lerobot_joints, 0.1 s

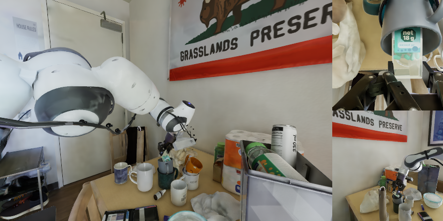R joints -36 53 51 -86 -10 124 -83, 707 125 176, -2 49 -87, -100 2 3, 42. Camera 247 -464 517, 62 78 -12, 78 -62 1
{"j1.pos": -36.2, "j2.pos": 52.5, "j3.pos": 50.5, "j4.pos": -86.1, "j5.pos": -10.1, "j6.pos": 124.2, "j7.pos": -83.4, "grip.pos": 48}

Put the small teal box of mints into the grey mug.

{"j1.pos": -37.2, "j2.pos": 52.5, "j3.pos": 50.1, "j4.pos": -88.7, "j5.pos": -11.2, "j6.pos": 127.4, "j7.pos": -85.3, "grip.pos": 3}
